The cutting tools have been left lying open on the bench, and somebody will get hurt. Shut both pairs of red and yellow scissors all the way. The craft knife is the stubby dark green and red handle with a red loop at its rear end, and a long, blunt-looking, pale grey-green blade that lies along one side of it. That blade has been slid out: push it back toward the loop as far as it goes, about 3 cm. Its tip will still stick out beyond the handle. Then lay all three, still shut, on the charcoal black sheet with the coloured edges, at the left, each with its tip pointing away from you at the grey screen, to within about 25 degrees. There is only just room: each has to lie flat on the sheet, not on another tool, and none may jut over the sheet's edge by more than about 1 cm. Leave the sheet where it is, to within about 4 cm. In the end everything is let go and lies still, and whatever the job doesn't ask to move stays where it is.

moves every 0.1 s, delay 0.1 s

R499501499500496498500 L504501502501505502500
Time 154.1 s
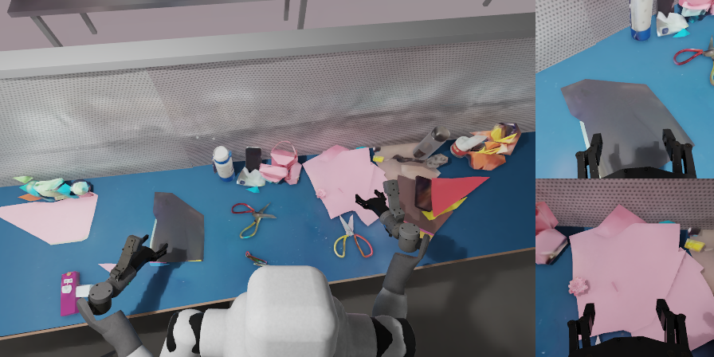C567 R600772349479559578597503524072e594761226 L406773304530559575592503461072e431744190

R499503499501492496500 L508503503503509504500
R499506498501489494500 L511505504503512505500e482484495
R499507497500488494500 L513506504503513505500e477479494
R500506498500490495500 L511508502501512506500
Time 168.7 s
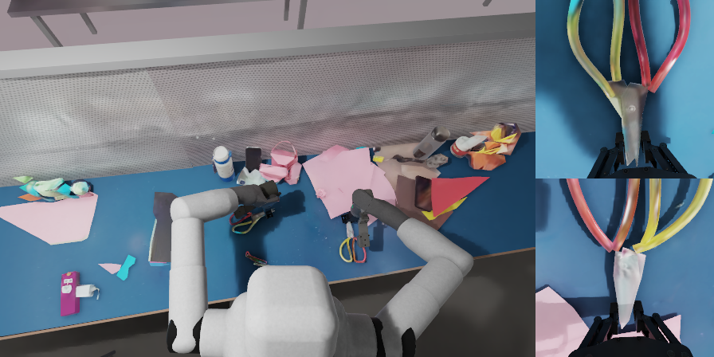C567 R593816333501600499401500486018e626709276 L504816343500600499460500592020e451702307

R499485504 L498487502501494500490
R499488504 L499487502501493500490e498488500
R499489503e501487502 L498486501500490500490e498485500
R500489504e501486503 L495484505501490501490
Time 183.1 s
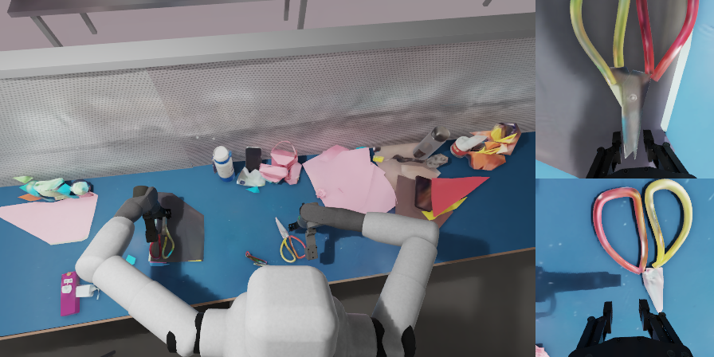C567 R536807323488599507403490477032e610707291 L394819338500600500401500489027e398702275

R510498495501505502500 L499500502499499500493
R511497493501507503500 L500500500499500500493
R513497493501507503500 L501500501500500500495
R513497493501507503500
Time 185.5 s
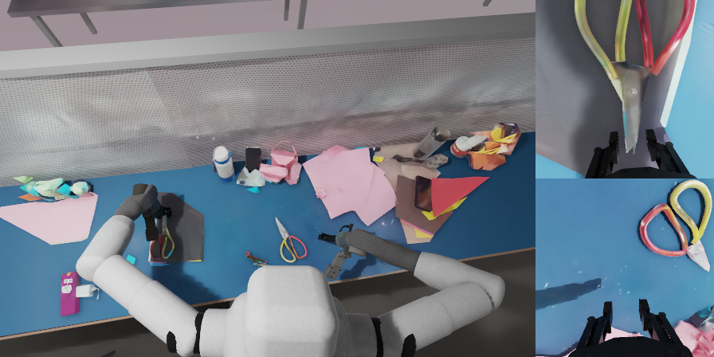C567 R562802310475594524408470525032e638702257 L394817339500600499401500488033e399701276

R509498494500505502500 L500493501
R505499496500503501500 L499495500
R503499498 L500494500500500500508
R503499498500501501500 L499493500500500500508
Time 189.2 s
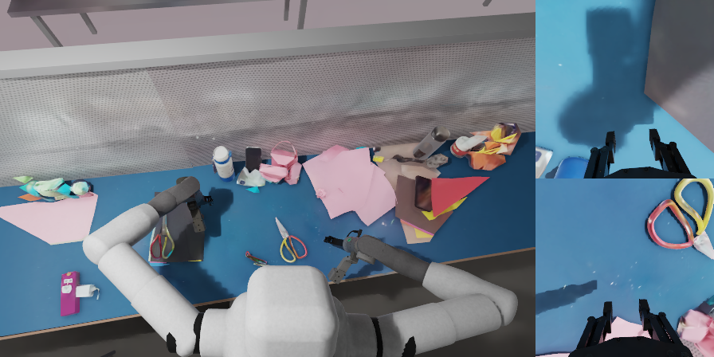C567 R567801308474593527411466532032e641700249 L441808348506599510403508478041e405693284

L537502466492493504500e515493514
L525502470493496504500e512495510
L513501480496498503500e507496506
L505500492e503498502
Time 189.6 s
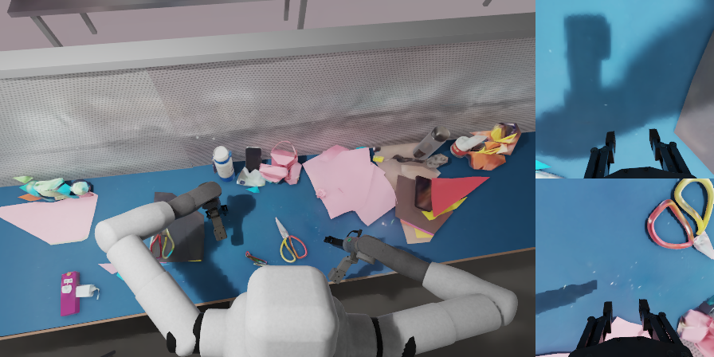C567 R567801308474593527411466532032e641700249 L455809336501600501405501469041e411691290

hold
hold
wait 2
L505501503e504501503
L521501510502498501500e515503512
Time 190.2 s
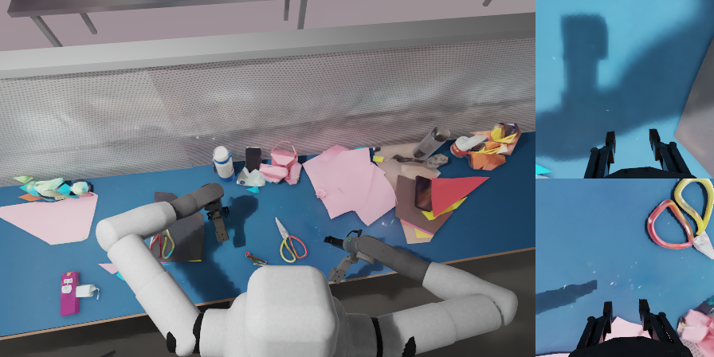C567 R567801308474593527411466532032e641700249 L456809335500600500405500469041e413691291

L543502517503495501500e530507522
L566503516503495501500e544511528
L582504509503494500500e554515529
L592505496501493499500e560517525
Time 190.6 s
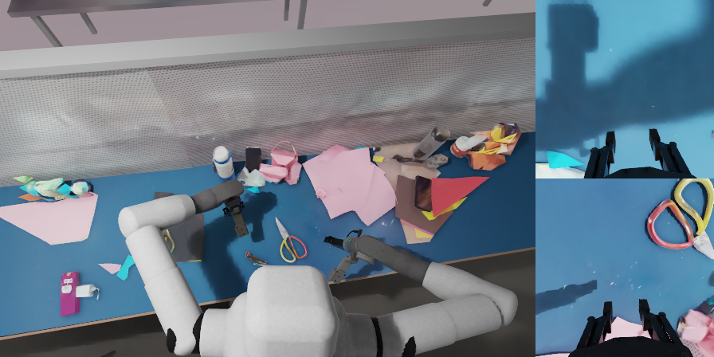C567 R567801308474593527411466532032e641700249 L475809341498600504408500461041e425694299

L593504483499492499500e561519519
L585503474497493498500e556518512
L568502471496495498500e545515506
L541502480497497499500e528510502
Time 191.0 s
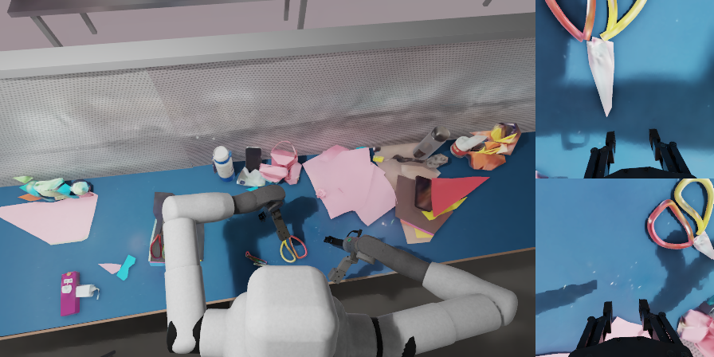C567 R567801308474593527411466532032e641700249 L510810335499600502413500451041e446700307

L517501491e512505501
L503501499
hold
hold
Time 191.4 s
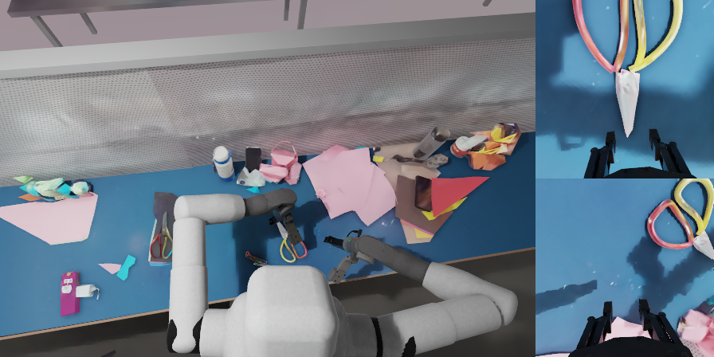C567 R567801308474593527411466532032e641700249 L517810331500600500414500450041e453702307

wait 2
L501505500
L501508501
L501512501
L501515501500501500500
L501512499
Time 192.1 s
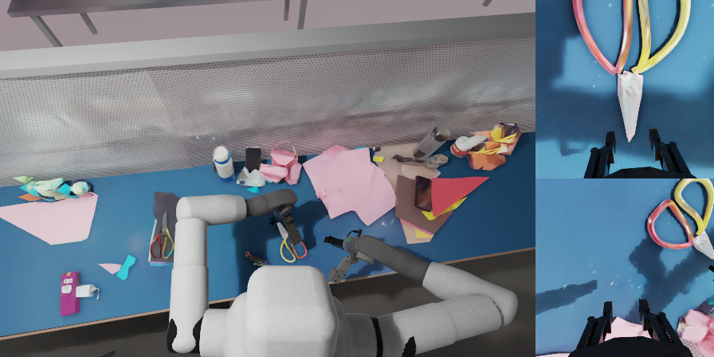C567 R567801308474593527411466532032e641700249 L518814332500600500414500450041e454704307

L500511499
L500511500
L499510500
L500507500
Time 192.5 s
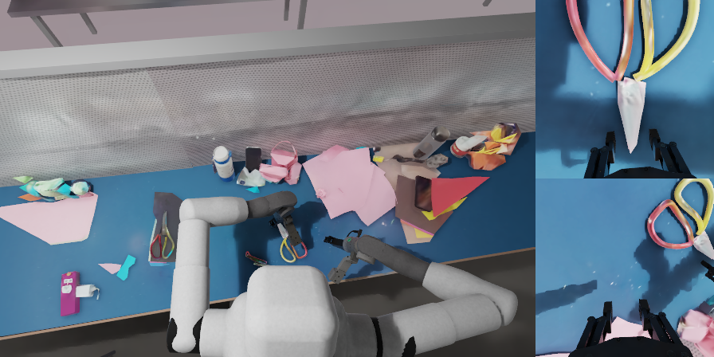C567 R567801308474593527411466532032e641700249 L518818331500600500413500450041e455707307

L500505501500501500487
L500504500500501500487
L499503500501500500479e497507499
L499503500500500500486e496508498
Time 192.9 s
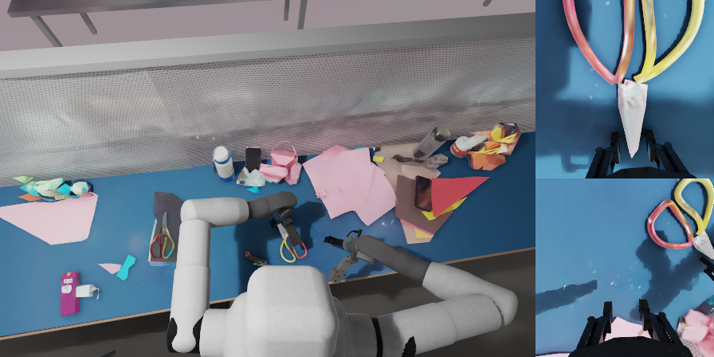C567 R567801308474593527411466532032e641700249 L518819332500600500413500451028e456708307

L500502498499500500475
L500501499500500500482
L500501499500500500483
L500501499500500500483
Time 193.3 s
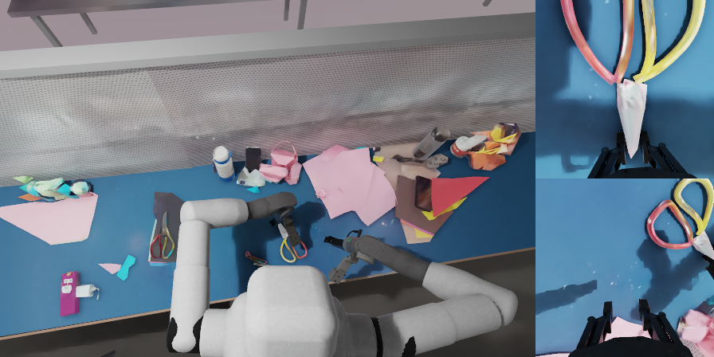C567 R567801308474593527411466532032e641700249 L518820332500600500413500450018e455710306

L500501499500500500483
L500497499500501500490
L500493499500502500490
L500487500500507500490
L499484503500511500490
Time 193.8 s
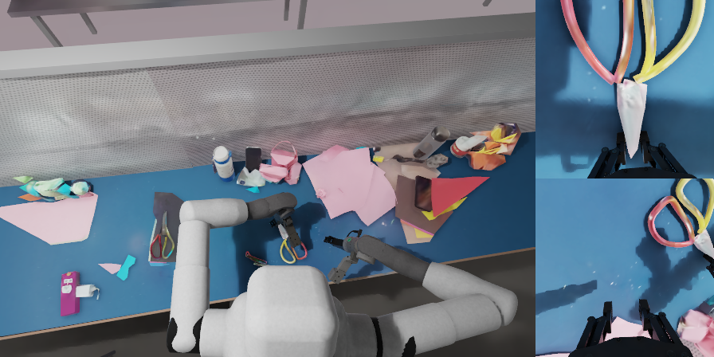C567 R567801308474593527411466532032e641700249 L518819331500600499412500453018e455709306

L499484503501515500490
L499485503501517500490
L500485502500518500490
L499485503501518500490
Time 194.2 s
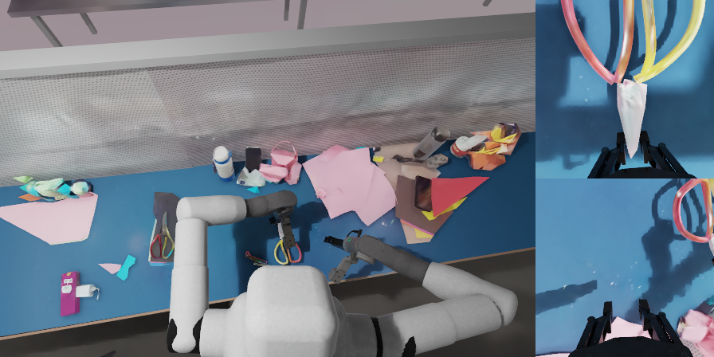C567 R567801308474593527411466532032e641700249 L518813331500600499403500474018e454704307

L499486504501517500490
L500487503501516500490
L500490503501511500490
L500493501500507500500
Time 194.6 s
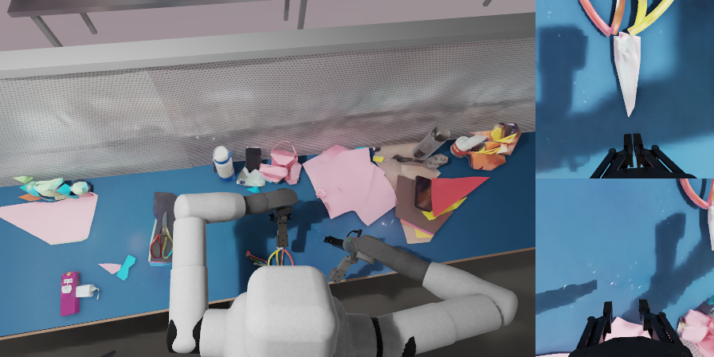C567 R567801308474593527411466532032e641700249 L518809331500600500400500497001e453700307

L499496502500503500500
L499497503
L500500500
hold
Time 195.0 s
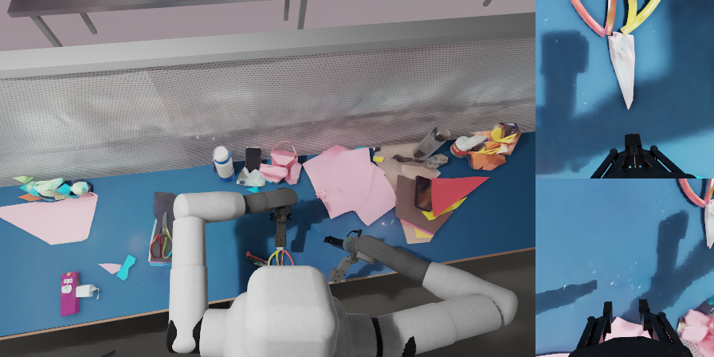C567 R567801308474593527411466532032e641700249 L518808331500600499400500501000e453699308

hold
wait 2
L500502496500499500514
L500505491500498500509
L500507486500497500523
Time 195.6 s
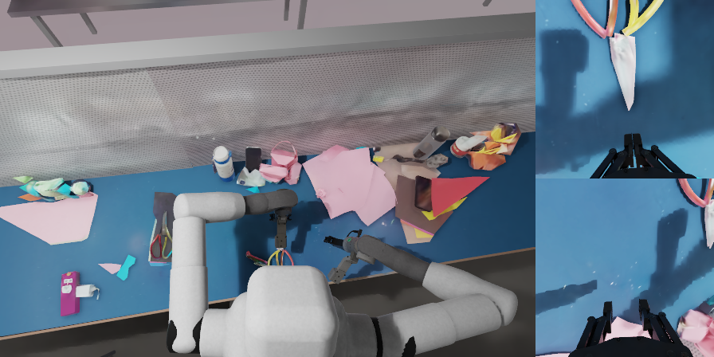C567 R567801308474593527411466532032e641700249 L518808330500600500400500500005e453699308

L499507486500497500516
L499507486499498500511
L499506488499498500500
L499507488500498500513
